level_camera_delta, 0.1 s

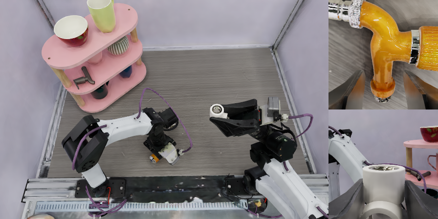R 133 567 297, -79 -58 19, 21 5 98, 37. L -55 925 325, 16 97 -19, -73 -1 -68, 38. Camera 955, -3 88 48, 100 3 0

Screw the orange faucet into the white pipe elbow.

R500500500500500500463 L502513503500502499493
